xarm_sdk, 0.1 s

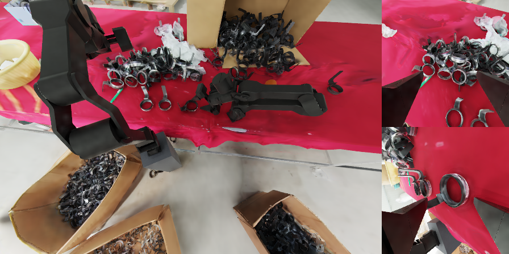R 127 -63 48, 47 62 -63, -38 -50 -78, 75. L 354 229 270, 75 -1 -66, -1 -100 0, 86. Camera -187 109 546, 37 -16 -92, -39 -92 0
right.set_servo_cartesian([127.2, -63.3, 47.7, -129.1, 0.0, -37.5])
right.set_gripper_position(744)
left.set_servo_cartesian([353.6, 229.0, 269.7, 179.9, -48.6, -0.7])
left.set_gripper_position(850)

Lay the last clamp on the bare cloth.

right.set_servo_cartesian([121.4, -73.2, 61.2, -129.5, -0.2, -37.8])
right.set_gripper_position(747)
left.set_servo_cartesian([353.6, 229.0, 269.7, 180.0, -48.6, -0.8])
